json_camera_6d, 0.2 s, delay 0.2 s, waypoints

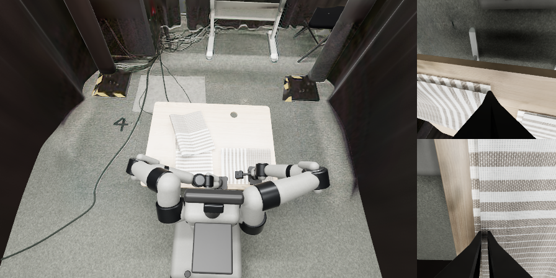R 251 239 1326, -2 48 88, 0 -88 48, 8. L 70 253 1302, 24 24 94, -97 3 24, 0. Camera 1299, 2 -47 -88
{"right": {"position": [0.251, 0.239, 1.326], "rotation": [-1.000, -0.015, -0.017, 0.005, -0.876, 0.483], "gripper": 0.008}, "left": {"position": [0.070, 0.253, 1.302], "rotation": [-0.034, 0.970, -0.241, -0.971, 0.025, 0.240], "gripper": 0.000}}

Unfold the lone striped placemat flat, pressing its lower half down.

{"right": {"position": [0.254, 0.210, 1.300], "rotation": [-1.000, -0.023, -0.012, 0.015, -0.885, 0.465], "gripper": 0.000}, "left": {"position": [0.070, 0.253, 1.302], "rotation": [-0.033, 0.969, -0.243, -0.971, 0.026, 0.237], "gripper": 0.000}}
